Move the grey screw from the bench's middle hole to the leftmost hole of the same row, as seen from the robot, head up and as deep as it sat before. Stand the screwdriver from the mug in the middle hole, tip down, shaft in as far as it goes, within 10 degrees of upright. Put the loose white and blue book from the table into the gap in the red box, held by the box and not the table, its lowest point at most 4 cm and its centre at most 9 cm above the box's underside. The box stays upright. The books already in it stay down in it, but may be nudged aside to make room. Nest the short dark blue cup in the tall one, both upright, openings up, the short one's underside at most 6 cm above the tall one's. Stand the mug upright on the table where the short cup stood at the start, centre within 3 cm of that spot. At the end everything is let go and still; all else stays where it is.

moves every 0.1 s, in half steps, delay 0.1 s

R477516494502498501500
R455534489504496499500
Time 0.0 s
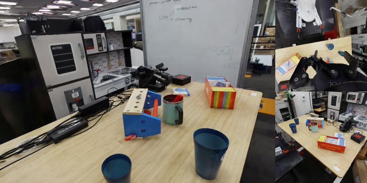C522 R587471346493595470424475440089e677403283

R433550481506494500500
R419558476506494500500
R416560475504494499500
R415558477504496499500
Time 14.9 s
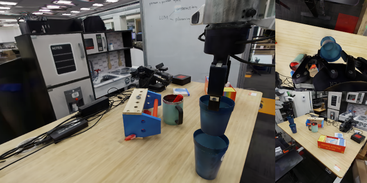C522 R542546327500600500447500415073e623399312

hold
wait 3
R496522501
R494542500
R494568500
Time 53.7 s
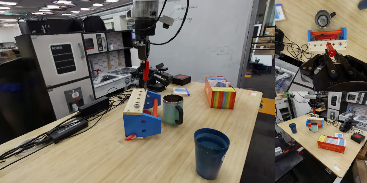C522 R501536395494600502477501403024e606423350

R450524516495502490490
R459522513496500492490
R468528512498500493490
R477534511498500493490
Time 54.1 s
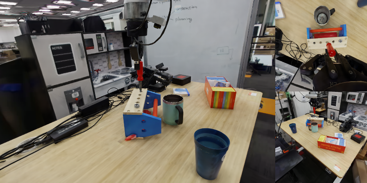C522 R496536396497600501477500403024e602428352

R480536510498500495490
R480538508
R480538508
R485534507
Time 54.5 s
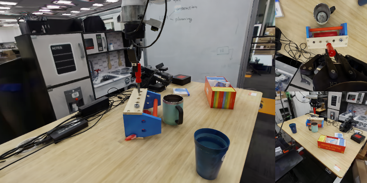C522 R494539396497600500477500403024e600430353

R487528508
R489524507
R489520507
R491518507
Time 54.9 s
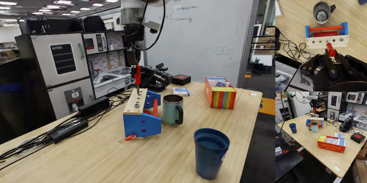C522 R494540396497600500477499403024e599432353

R492518506
R492518506
R492514504
R495508502
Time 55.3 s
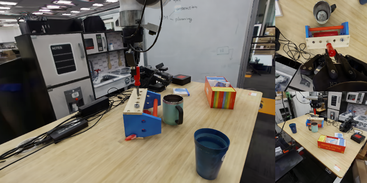C522 R493542397499600500477500403024e598434353

hold
R501496503
R502494501
R503494499
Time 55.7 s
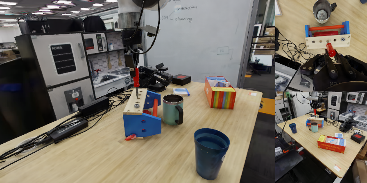C522 R492543397499600500476500403024e597435354

R503496497
R505498498
R505498498
R505498498
R505498498
R505498498
R505504498
R506510496
R506516496
R505520498
R503524499
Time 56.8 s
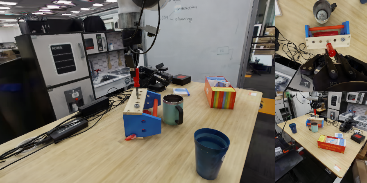C522 R493544397500600499477499403024e597435354

R502526501
R498524499
R496520501
R493516502
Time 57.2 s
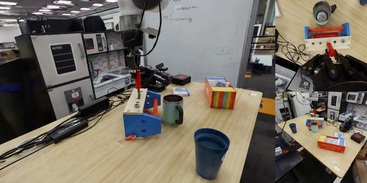C522 R494545396501600499477499403024e597435354

R493514502
R493514502
R493512502
R493508502
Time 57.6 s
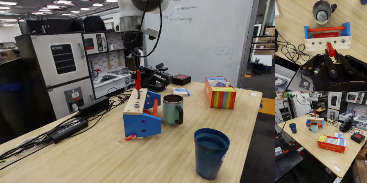C522 R493546396500600499477499403024e596436354

R496504501
hold
hold
hold
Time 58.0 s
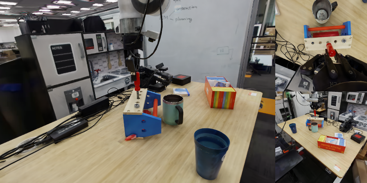C522 R493547397499600500477499403024e596436354

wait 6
R500510500
R499524502
R500524500
R498532499
R498534499
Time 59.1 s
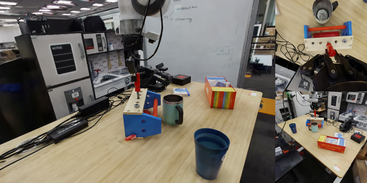C522 R493549397499600500477500403024e596437354

R498534499
R498528499
R496526499
R496524499
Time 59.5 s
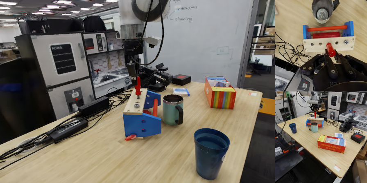C522 R493553397499600500477500403024e595439355

R496524501
R496524501
R496522501
R496516501500502500522
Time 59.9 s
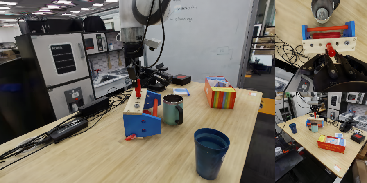C522 R493555397499600500478500403024e595440355

R496512501500502500522
R496508501500502500522
R493506502500502500513
R495506502
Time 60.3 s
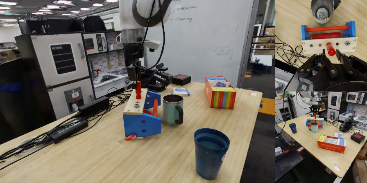C522 R493556396500600500478500403046e594440355

R495506502
R495506502
R495504502
R495502502
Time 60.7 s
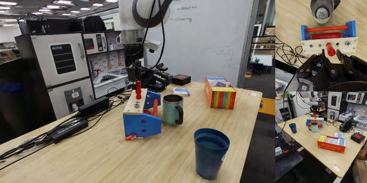C522 R493557396500600500477500403046e594441355

R495500502
hold
hold
hold
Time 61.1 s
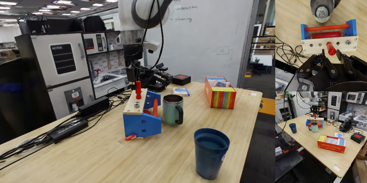C522 R492557397499600500477500403046e594441355

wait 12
R521486495
R537474490
R560460487
R582448484
R598452487
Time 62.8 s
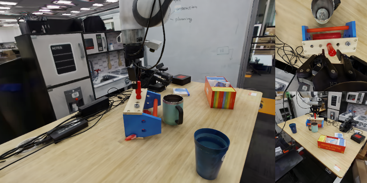C522 R496555397501600501477501403046e596438355

R608460489
R608482493497500503494
R606500499496500505494
R603512502496500505495
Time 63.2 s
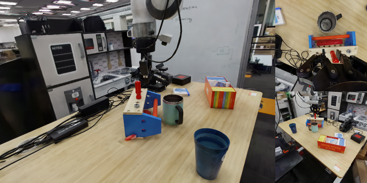C522 R509552400503600502476503403040e603430355

R598516504495500507500
R597516508495500507500
R596514510496500505500
R571506502496500505500
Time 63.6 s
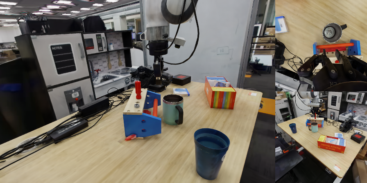C522 R522556404503600501475502403039e608426356

R562508498498500506500
R552508497498500506500
R550510496498500506500
R542506495498498506500
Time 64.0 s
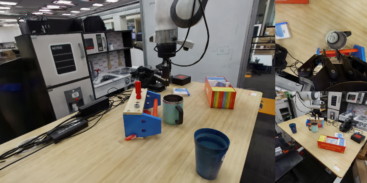C522 R529559406503600501474501404039e611425357

R534508493497498508500
R525510490497498508500
R521512488498498506500
R517512489498498506500
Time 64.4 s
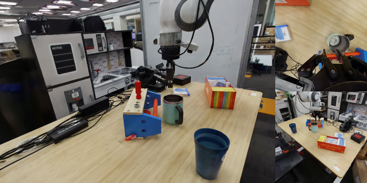C522 R533561407503600500474501403039e612425358

R514514490498498506500
R512516491500498506500
R512520491500498506500
R509518493500498506500
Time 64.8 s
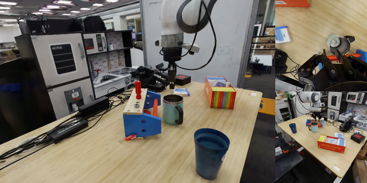C522 R535563407503600500474501404039e612425358

R505514491498498506500
R503510492498498506500
R501506492500498506500
R501504492500498506500
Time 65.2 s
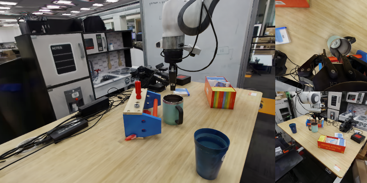C522 R535564407503600500473501404039e612426358

R501504492500498506500
R503504492
R505502493
R504498495
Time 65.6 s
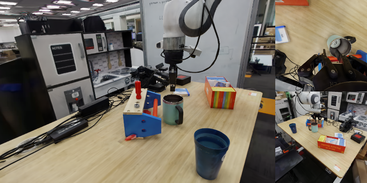C522 R535565406501600500474501403039e612426358

R503496497
R503494499
R503492499
R501492498
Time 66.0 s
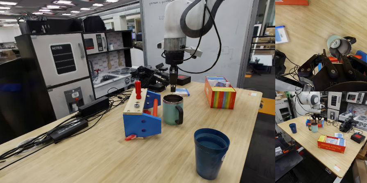C522 R535566407500600500474500403039e613426358

R501492498
R499494496
R501496496
R501498496
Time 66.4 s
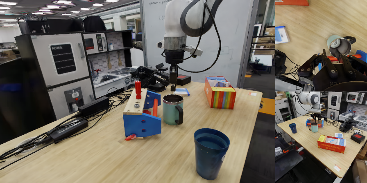C522 R535565407500600500474500403039e613425358

hold
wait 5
R500520500
R500536500
R499542502
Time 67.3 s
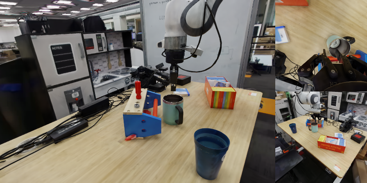C522 R536565406500600500474500403039e613425358

R496550505
R495550509
R491548514
R488544515
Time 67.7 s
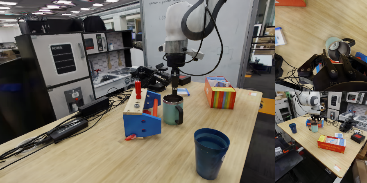C522 R537570404500600498474498404039e612427360

R488542517
R485540518
R485538520506498500500
R485536520506498500500
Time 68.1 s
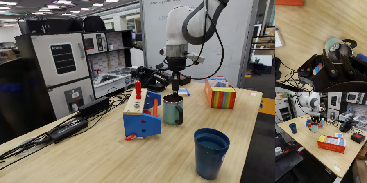C522 R537573404500600497473497404039e612429361

R484530522506498500500
R484526522506498500500
R483522524506498500500
R483522524506498500500
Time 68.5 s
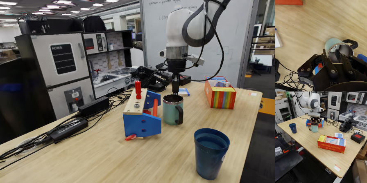C522 R537574404500600497473497404039e611430361

R484520522506498500500
R487520519506498500500
R490516511
R494508506
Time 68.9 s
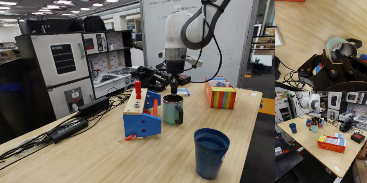C522 R536576406500600499475499403039e610432362

R497502503
R499496502
R502494501
R504494499
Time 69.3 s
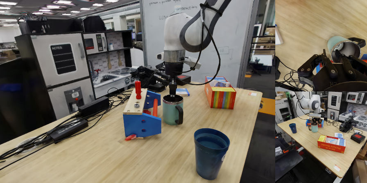C522 R535577407500600500474500403039e609433362

R505496498
R505496498
R505496498
R505496498
R505496498
R505496498
R505496498501500498461
R505496498501500498461
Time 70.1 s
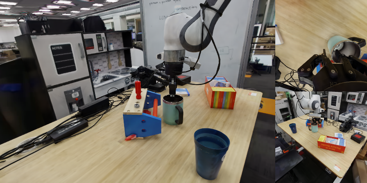C522 R535577407500600500474500403036e609433362

R505496498501500498464
R506496496501500498475
R504496495500500500486
R503498497500500500494
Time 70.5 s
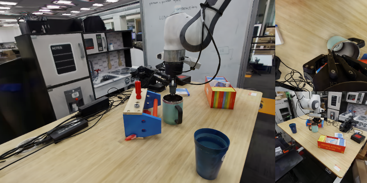C522 R535577407500600500474500403006e609433362

R503500499500500500495
R500498500500500500495
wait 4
R501474498
R503450497
R506408494
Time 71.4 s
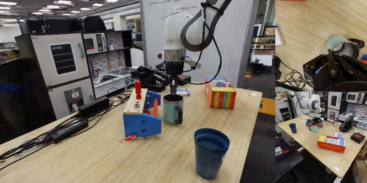C522 R535576407500600501474500403006e610430361

R510376489
R508352477
R509342469
R500362458494498500495
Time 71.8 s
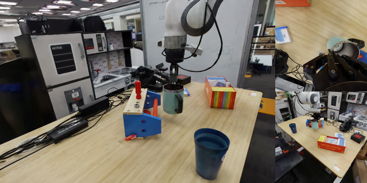C522 R536558407500600503473503404006e614422355

R494384449494496500495
R481414434493496502495
R469436426491496501495
R457460417491498501495
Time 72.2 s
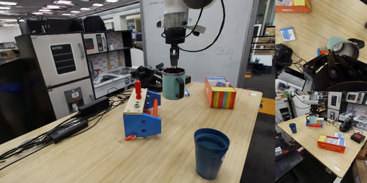C522 R534543400501600503474503404006e617413346

R445474413493498502495
R441482414493500502495
R437488413493502502495
R437490414493502502495
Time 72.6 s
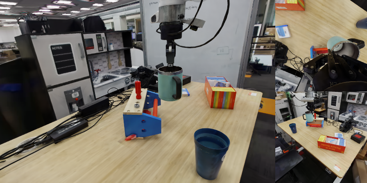C522 R526540388501600503475503403006e616411342

R439490419493502502495
R437490421493502502495
R435492420493502502495
R431492423493502502495
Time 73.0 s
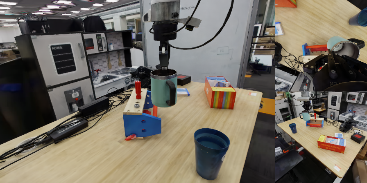C522 R519540376500600503475503403006e612411339

R428492422494502500495
R423494422494502500495
R422496426494502500495
R419500427494502500495
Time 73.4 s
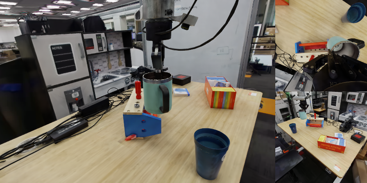C522 R512539364500600503475503403006e609411335

R417502429494500500495
R418504431494500500495
R416506431
R414506430
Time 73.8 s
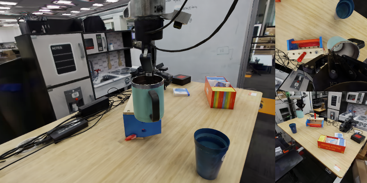C522 R504538352500600502475502403006e605413333

R416506432
R416510432
R416514432
R419528436
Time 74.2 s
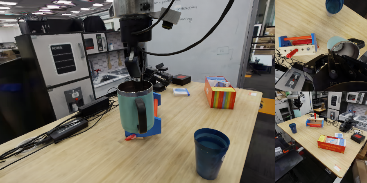C522 R495539341500600502475502403006e599416331

R420540438
R427560449
R433576460
R447592477
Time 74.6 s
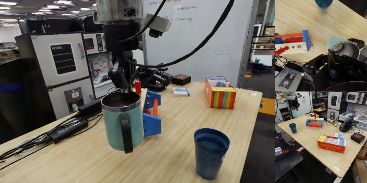C522 R488544331500600501475501403006e593421330

R453604488
R458604498
R460604501
R461596501
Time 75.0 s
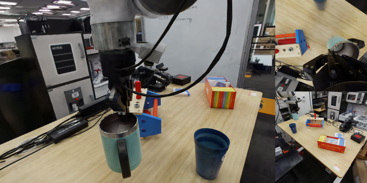C522 R487558329502600501475502403006e587429330

R463576502
R464564500
R464554500
R466548501
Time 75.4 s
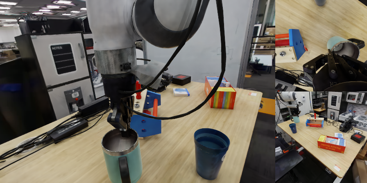C522 R487567329502600501475501403006e583434331

R466540501
R468538501
R468534501
R470534502
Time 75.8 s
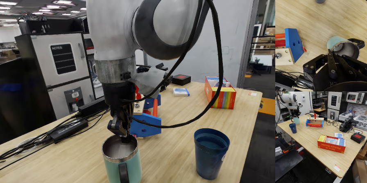C522 R486571329502600501475501403006e581437331

R470532500
R470532500
R470534500
R470528500
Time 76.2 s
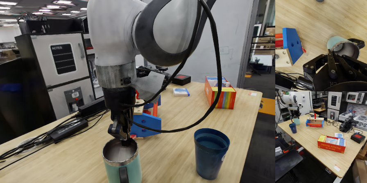C522 R486574329502600501475501403006e580439332

R472524501
R472518501
R472516501
R472514501
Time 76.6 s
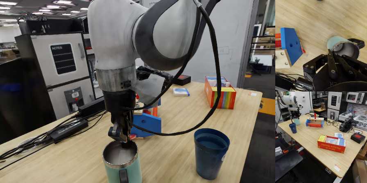C522 R486575329502600501475501403006e580440332

R472514501
R475514500
R481512500
R489508500
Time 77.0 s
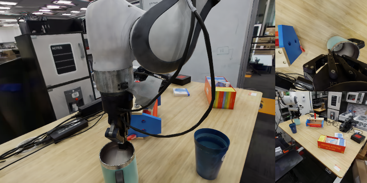C522 R483577330501600500475500403006e579442332

R496502501
hold
R503498499
R505498498
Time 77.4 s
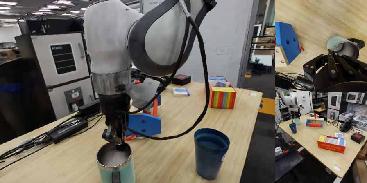C522 R482577330500600500474500403006e578443332

R505498498
R505498498
R505498498
R505498498
R505498498
R505498498
R505498498500500500531
R505498498500500500531
R505498498500500500528
R506498500500500500518
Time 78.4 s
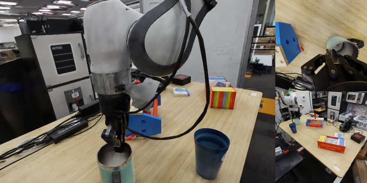C522 R482577329500600500475500403028e578443332

R506498502500500500508
R506498502
R506498502
R505498504
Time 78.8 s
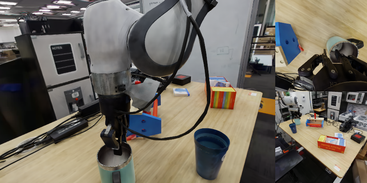C522 R482577329500600500475500403036e578443332

R503498503
R501498504
hold
hold
